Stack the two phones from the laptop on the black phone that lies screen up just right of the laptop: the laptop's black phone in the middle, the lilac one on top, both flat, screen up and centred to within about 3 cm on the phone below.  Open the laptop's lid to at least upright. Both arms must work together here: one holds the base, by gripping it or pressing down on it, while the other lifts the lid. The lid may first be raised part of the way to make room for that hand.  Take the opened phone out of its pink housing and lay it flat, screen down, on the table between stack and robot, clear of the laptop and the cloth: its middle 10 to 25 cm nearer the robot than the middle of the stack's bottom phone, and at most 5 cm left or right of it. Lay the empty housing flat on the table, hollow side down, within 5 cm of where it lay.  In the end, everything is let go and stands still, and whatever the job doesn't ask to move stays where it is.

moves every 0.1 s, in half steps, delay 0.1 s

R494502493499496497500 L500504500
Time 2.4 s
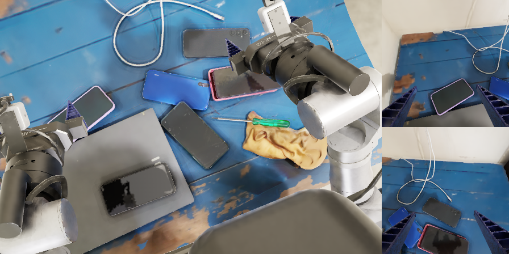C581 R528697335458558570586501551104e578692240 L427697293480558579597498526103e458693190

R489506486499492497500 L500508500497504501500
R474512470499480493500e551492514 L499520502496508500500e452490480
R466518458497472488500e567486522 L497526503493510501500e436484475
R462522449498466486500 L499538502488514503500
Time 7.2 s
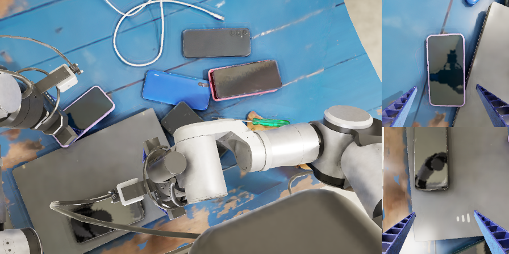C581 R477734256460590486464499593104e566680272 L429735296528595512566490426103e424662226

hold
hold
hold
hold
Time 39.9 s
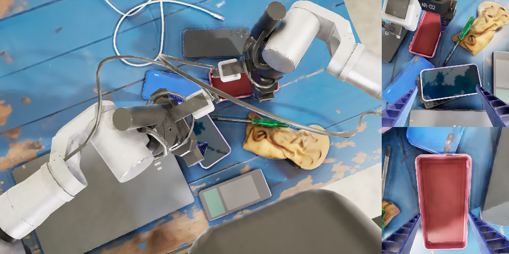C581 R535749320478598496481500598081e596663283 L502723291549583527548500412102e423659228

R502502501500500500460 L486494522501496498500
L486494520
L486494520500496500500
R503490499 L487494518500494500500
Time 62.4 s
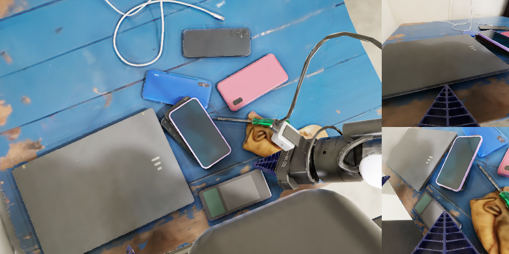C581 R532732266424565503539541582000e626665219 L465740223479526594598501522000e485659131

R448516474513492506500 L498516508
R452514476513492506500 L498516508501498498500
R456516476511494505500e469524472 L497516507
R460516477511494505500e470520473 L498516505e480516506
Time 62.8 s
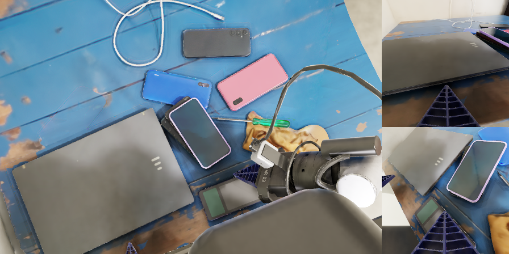C581 R522735261422562505532534588000e621670215 L464744225479526594598500522000e485662133

R462516476512494503500 L498514505e478516505
R465516480512494503500 L503516508
R465514480511492505500 L499518511
R471514482512492503500 L497516512
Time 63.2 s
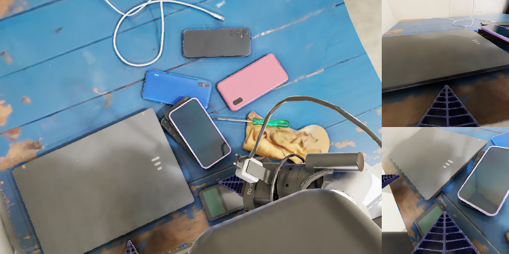C581 R514738257420560506527526593000e616673210 L464747225478526594597500522000e482665134

R472512485514494504500 L496512514
R474512486513494506500 L493508515
R479514484512492503500 L493504515e482510505
R480510486512492503500 L493500515e479506502
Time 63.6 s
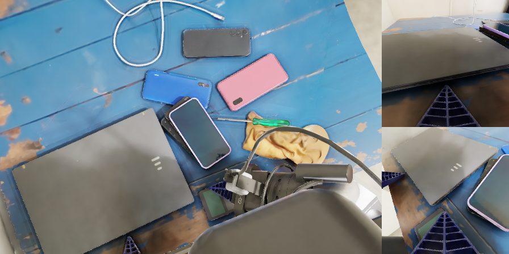C581 R509740254418557508521517596000e614674209 L463749228478526594597500523000e481667136

R480506491512494503500 L500498515
R484508491512494503500e514500528 L499486513
R486506492511492505500e521498540 L499474511
R491508491512490503500 L497458512
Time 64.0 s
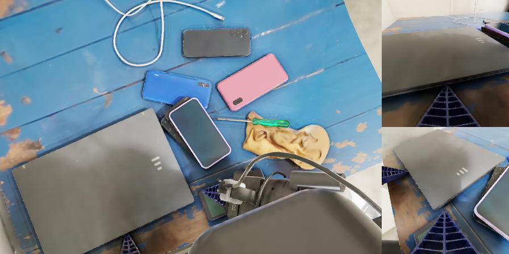C581 R505741252416553509516508598000e614675211 L462749229479527594597500522000e479667135

R493506497510494502500 L496454514
R495504496508496502500e514498533 L495454515
Re516496536 L496468514
R497502497504496502500 L495474511
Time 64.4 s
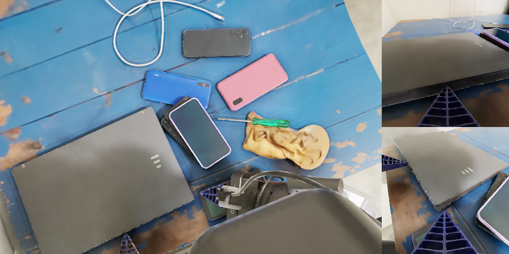C581 R504742251415551509512502599000e617674217 L462743230479528594597499522000e479662132

R498502499504496502500 L495474511e488492492
L495472511e488492492
R500502500503498499500 L499476511
R500502500504498500500 L499476511
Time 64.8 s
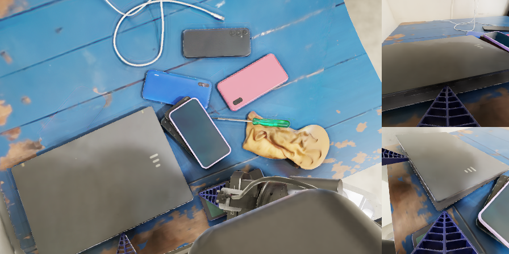C581 R504742251414551509510500600000e618674220 L461740230478528594597500523000e478661131

Re507498523 L499478511
R499502497504498502500e508496526 L499478511
R498502499505496502500 L499480511
L498484508
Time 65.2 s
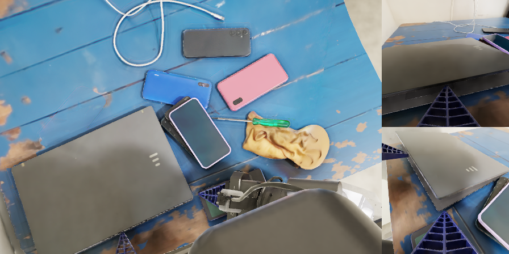C581 R504742251414550509509498600000e619674222 L461737231479528594597500522000e478659130

L498488508
L498490508
L498490508
L498490508
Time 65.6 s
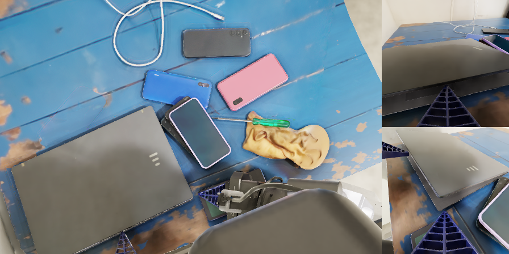C581 R504742251414549509509497600000e619674223 L461737231479528594597500522000e478659130

L498492505
L498494504
L498496504
L499496502
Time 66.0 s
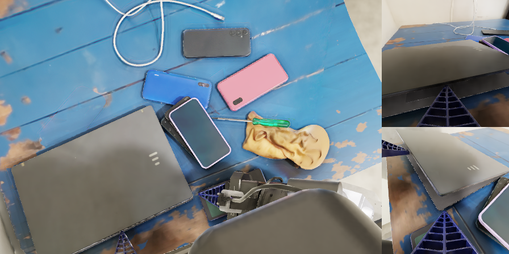C581 R504742251413549509509497600000e619674224 L461736232479527594597500522000e478659130

hold
hold
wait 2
R483502499 L502504501
R466504498 L504508502
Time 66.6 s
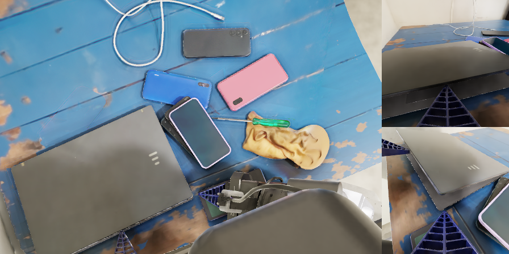C581 R503743251414549509508497600000e618674223 L461735232479526594598500522000e478659130

R452504498 L504514502
R452506500 L502518501
R464508501 L502520501
R479512502 L502522501
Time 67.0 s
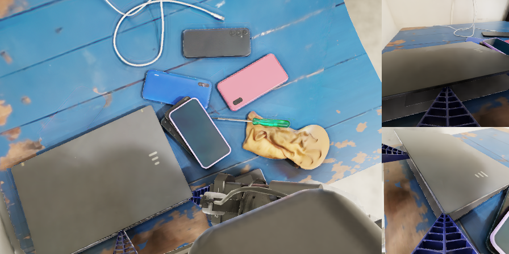C581 R495744250413549509508497600000e612679220 L460736234478525594597500522000e478661131

R491514500 L500522500
R496512500 L499520502
R496512498 L500518500
R496512498 L501514498
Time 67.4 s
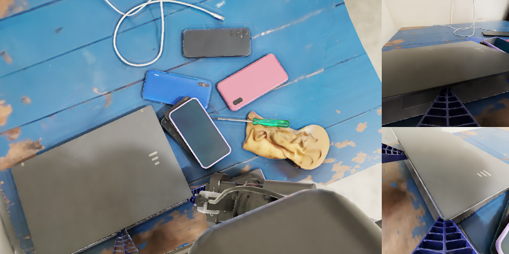C581 R493746250413549509509497600000e609681221 L460738235479524595598500522000e478662132

R498508499 L499498497498500499500e491494496
R503508497 L498480499500500500500e492486490
R503508497 L501458507504500502500
R503508497 L495440515508500502500
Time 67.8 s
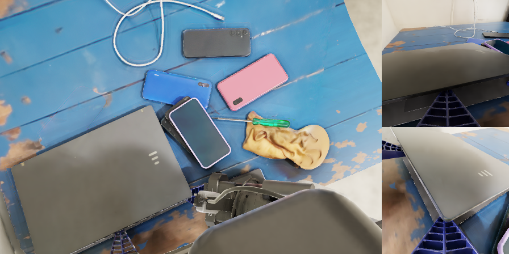C581 R492747251413548509509497600000e609682221 L459734236478523595597500522000e477661131

R503508497 L494448513508500502500
R503508497 L492450518508498502500
R504508495 L489444524508498502500
R504508495 L487440529510498502500
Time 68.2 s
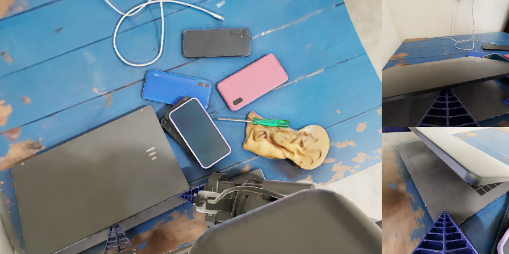C581 R492747251413548509509497600000e609682221 L458723240477517596597500523000e477658129

R503508497 L483442532510498502500
R503508497 L481444537510498502500
R504508495 L483448536509498504500
R506508496 L481452542505498502500
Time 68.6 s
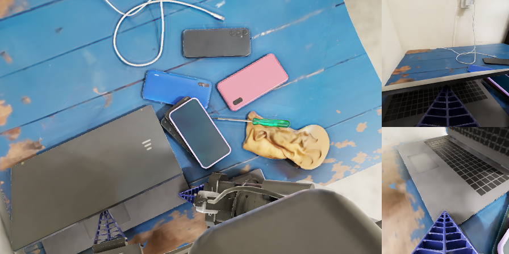C581 R492747251413548509509497600000e609682221 L455711247476510597597500524000e478658129

R505508498 L478452547
R503508497 L483466532
R504508495 L482470534
R506508496 L478470547
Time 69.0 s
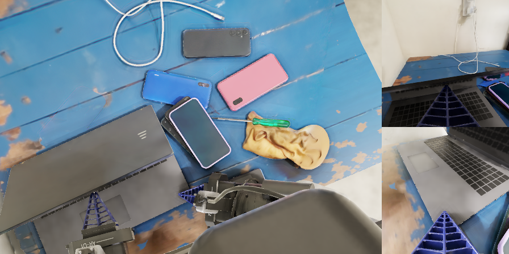C581 R492747251413548509509497600000e609682221 L451703255475508597597500525000e479660131

R506508496 L475462555
R506508496 L474468552
R506508496 L474474552
R506508496 L476478553
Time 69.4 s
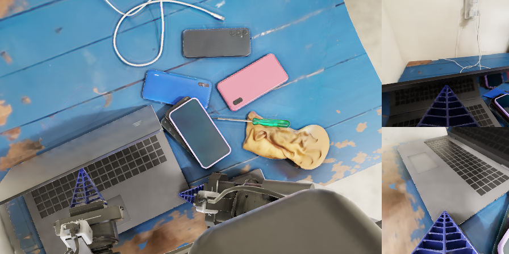C581 R492747251413548509509497600000e609682221 L446696265475508597597500525000e480667136

R506508496 L478482549
R506508496 L478486547
R506508496 L477492545
R506508496 L477496545
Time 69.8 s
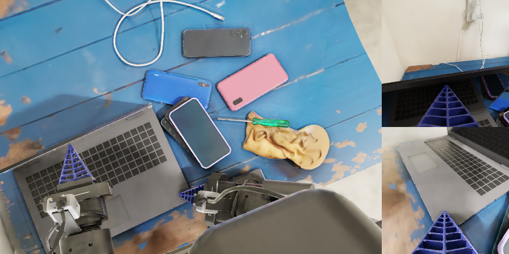C581 R492747251413548509509497600000e609682221 L442692276475507597597501525000e479676144

R506508496 L479504541
R506508496 L483506538
R506508496 L484508535
R506508496 L482510534
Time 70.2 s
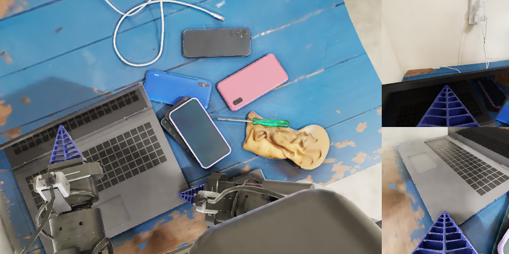C581 R492747251413548509509497600000e609682221 L438690284475507597597500525000e477683153

R506508496 L484514530
R506508496 L485514528e476516524
R506508496 L488516525e473512521
R506508496 L492518523
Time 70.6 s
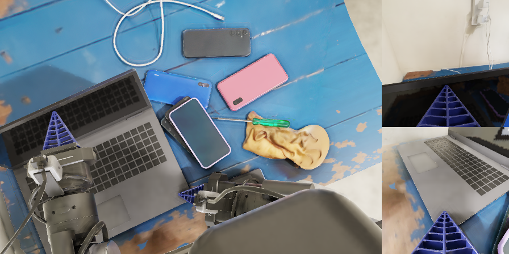C581 R492747251413548509509497600000e609682221 L435690290475506597597500525000e474687159

R506508496 L496518514
R506508496 L493518510
R506508496 L493518510
R506508496 L494518508
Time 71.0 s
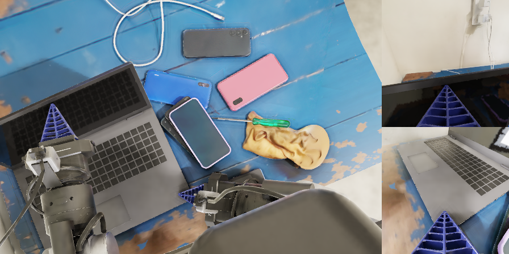C581 R492747251413548509509497600000e609682221 L434690294475506597597500525000e471689162

R506508496 L494518508
R506508496 L494518508e482502505
R506508496 L495518506e481500502
R506508496 L499518506
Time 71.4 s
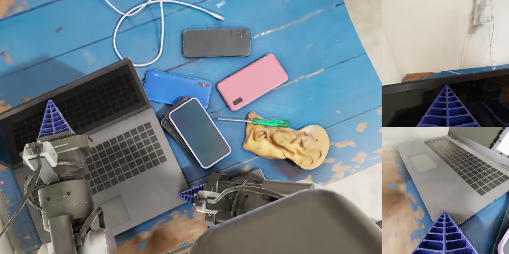C581 R492747251413548509509497600000e609682221 L432690295475506597597500525000e469689164

R506508496 L499518506
R506508496 L498518504
R506508496 L498518504
R506508496 L497518501
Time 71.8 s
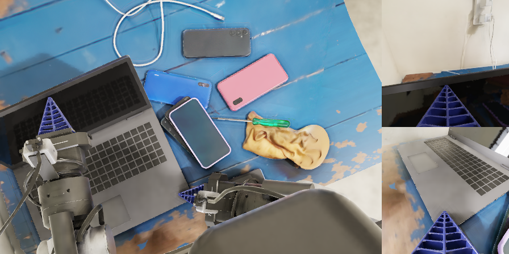C581 R492747251413548509509497600000e609682221 L432690297475506597597500525000e468690165

R506508496 L498518499
R506508496 L499518497
R506508496 L499518497
R506508496 L498518499
R506508496 L498514499
